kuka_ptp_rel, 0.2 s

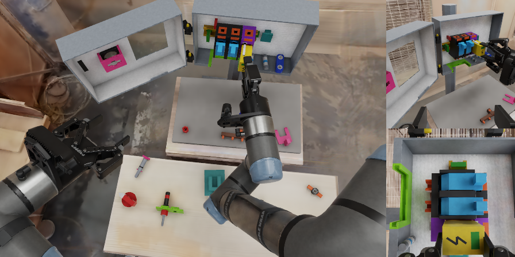R joints -42 -136 -108 64 50 -91, 684 -25 1118, 99 14 0, 0 1 100, 46. L joints -39 -55 -142 -63 25 79, 448 282 1214, 75 -52 -41, -57 -82 0, 80. Camera 247 80 1769, 35 5 -94, 5 -100 -3

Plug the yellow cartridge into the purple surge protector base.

R: PTP_REL {A1 -0.07, A2 -0.06, A3 0.16, A4 -0.10, A5 0.07, A6 0.00}
R: GRIP(5.9)
L: GRIP(80.3)
